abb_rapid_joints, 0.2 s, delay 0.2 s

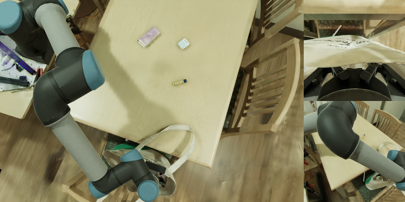R joints -221 -19 54 -120 -85 -130, 707 -412 -60, 0 12 -99, 100 -2 0, 85. Camera 681 -322 1119, -7 21 -97, 95 31 0
MoveAbsJ [-221.2,-19.5,54.0,-119.8,-84.8,-130.4], vmax, fine, tool0;
g_MoveTo 84.9;

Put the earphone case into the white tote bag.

MoveAbsJ [-221.3,-20.9,54.2,-118.6,-84.7,-130.5], vmax, fine, tool0;
g_MoveTo 85.0;
